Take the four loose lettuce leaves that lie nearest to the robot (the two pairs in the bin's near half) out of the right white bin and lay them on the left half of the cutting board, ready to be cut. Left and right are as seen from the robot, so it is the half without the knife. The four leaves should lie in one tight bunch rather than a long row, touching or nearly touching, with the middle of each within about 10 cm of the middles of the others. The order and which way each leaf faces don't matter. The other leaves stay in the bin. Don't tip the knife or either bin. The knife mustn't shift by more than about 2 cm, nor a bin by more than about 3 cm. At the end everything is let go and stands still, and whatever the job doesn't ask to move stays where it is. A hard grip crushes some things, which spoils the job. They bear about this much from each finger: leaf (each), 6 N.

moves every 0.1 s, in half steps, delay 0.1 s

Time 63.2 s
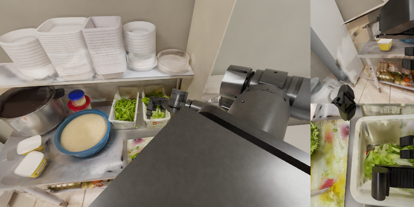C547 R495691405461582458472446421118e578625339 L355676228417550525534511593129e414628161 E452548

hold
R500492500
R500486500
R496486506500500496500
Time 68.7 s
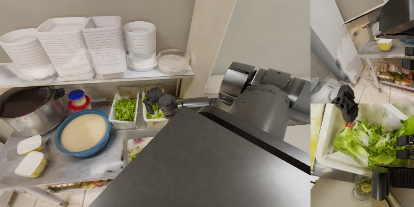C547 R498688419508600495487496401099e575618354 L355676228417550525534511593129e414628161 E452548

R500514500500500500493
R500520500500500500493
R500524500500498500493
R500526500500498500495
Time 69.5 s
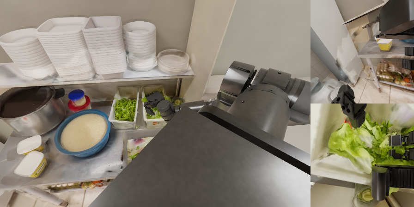C547 R498697419508600495488496401068e571620352 L355676228417550525534511593129e414628161 E452548

R500518500
R500512500
R500510500
R500512500
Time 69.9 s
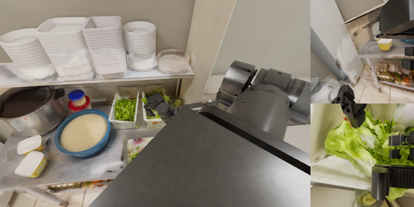C547 R498700419508600496488497401068e569621351 L355676228417550525534511593129e414628161 E452548

R500512498
R500512498
R500510500
R500508500
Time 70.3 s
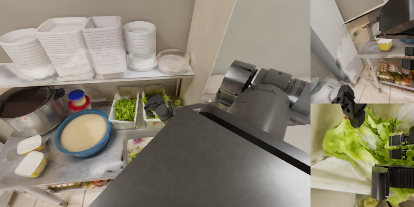C547 R498703419508600496488497401068e568622350 L355676228417550525534511593129e414628161 E452548

R500508500
R500508500
R500506500
R500506500
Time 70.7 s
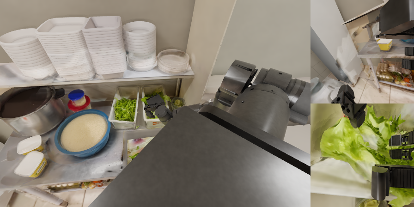C547 R498704419508600496488497401068e567622350 L355676228417550525534511593129e414628161 E452548

R500506500
R500504500
R500504498
R500506500
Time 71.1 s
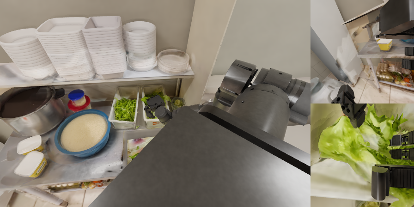C547 R498705419508600496488497401068e566622350 L355676228417550525534511593129e414628161 E452548

R500506500
R500504500
R498504500
R500504500
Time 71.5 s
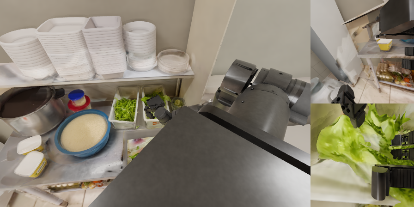C547 R498706419508600496488497401068e565622349 L355676228417550525534511593129e414628161 E452548

R500506500
R500506500
hold
hold
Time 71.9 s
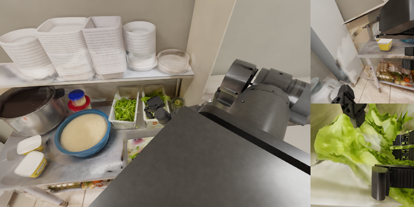C547 R498707419508600496488497401068e564622349 L355676228417550525534511593129e414628161 E452548

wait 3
R500500500500500500495
R500500500500500500495
R500500500500500500493
R500500500500500500493
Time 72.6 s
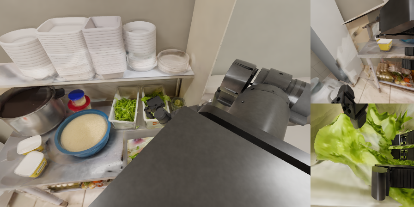C547 R498707419508600496488497401054e564622349 L355676228417550525534511593129e414628161 E452548

R500500500500500500496
R500500500500500500494
hold
hold
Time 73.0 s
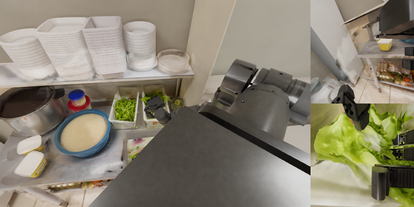C547 R498707419508600496488497401048e564622349 L355676228417550525534511593129e414628161 E452548

hold
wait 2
R500490500
R500480500
R500476498
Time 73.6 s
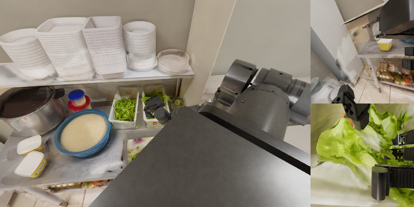C547 R497705419508600495489496401048e565622349 L355676228417550525534511593129e414628161 E452548

R502474500
R502474500
R500474500
R500472500
